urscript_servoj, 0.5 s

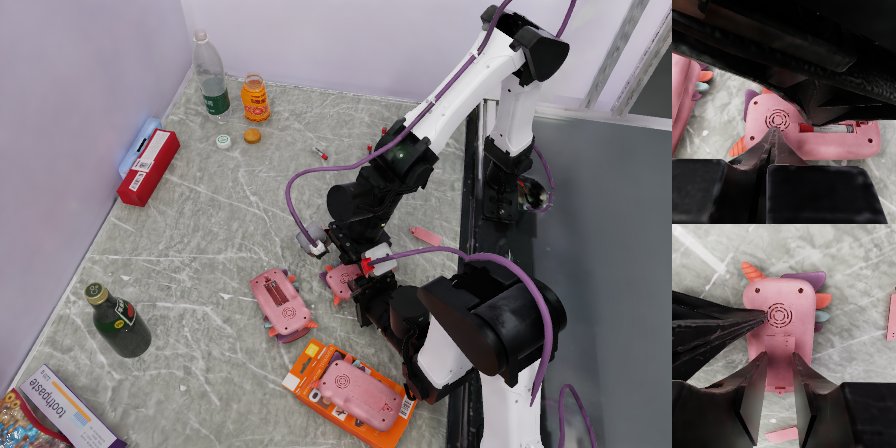R joints 47 103 67 -30 1 3, 261 -30 56, 30 27 -91, 68 -73 0, 23. L joints -48 114 20 81 -1 -1, 267 7 39, 67 -71 -21, -73 -68 1, 0. Camera 216 461 850, 10 -58 -81, -98 -19 1
servoj([0.8119, 1.8040, 1.1747, -0.5300, 0.0184, 0.0599]) # right
rq_move(186) # right
servoj([-0.8459, 1.9906, 0.3470, 1.4135, -0.0226, -0.0100]) # left
rq_move(255) # left

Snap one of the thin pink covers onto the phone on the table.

servoj([0.8142, 1.8122, 1.1420, -0.5201, 0.0205, 0.0689]) # right
rq_move(199) # right
servoj([-0.8454, 1.9780, 0.3504, 1.3723, -0.0194, -0.0085]) # left
